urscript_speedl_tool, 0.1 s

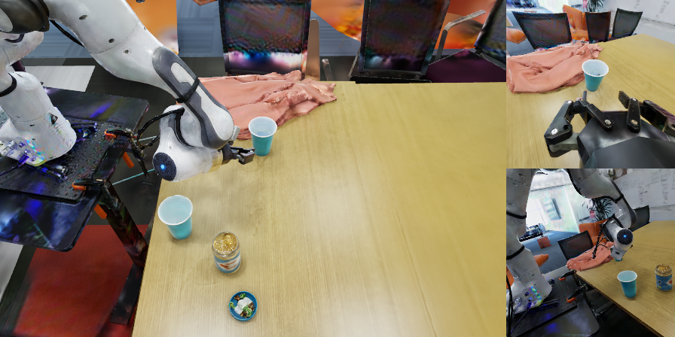R -33 794 735, 49 54 69, 83 -5 -55, 74. Camera 936, 0 78 63, 100 0 0

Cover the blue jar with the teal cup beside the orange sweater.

speedl(in_tool([-0.084, -0.074, 0.150, -0.55, 0.45, 0.39]), a=5)
rq_move(20)
